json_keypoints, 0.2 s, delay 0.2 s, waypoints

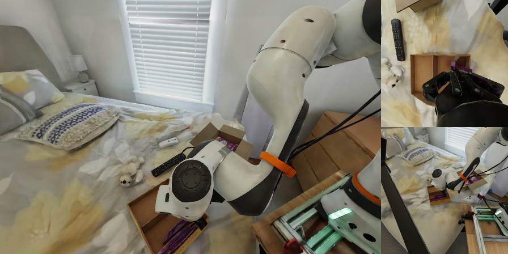R 238 498 87, 24 -14 -96, -93 -30 -19, 9. Camera 26 615 624, 74 -36 -56, -42 -91 4
{"arm": {"points": [209.0, 515.1, 202.6, 251.4, 502.3, 90.1, 224.6, 493.7, 84.7]}}

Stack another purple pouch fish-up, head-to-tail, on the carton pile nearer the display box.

{"arm": {"points": [206.1, 515.3, 199.1, 242.5, 500.5, 85.2, 223.7, 494.6, 81.7]}}
